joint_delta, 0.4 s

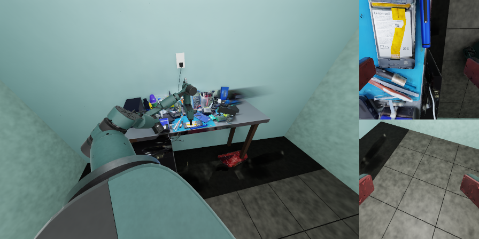R joints 120 -90 73 75 -9 -52 -158, 654 -400 -23, 74 -1 -67, -2 -100 -1, 86. L joints -129 -55 105 -82 -40 105 17, 569 616 97, 5 -1 -100, -42 -91 -1, 86. Base. Head 55 41. Camera 134 47 668, 41 68 -61, 82 -57 -8

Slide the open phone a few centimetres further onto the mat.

L469507523572499493542500 B500500500 E500500
